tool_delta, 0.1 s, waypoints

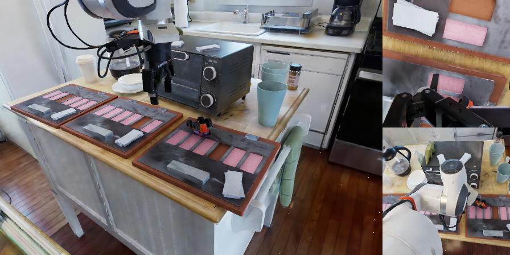R -97 294 647, -1 100 -2, 35 3 94, 88. Camera 410, -2 52 85, 100 3 0

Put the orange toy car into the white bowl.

R418501495497500544500
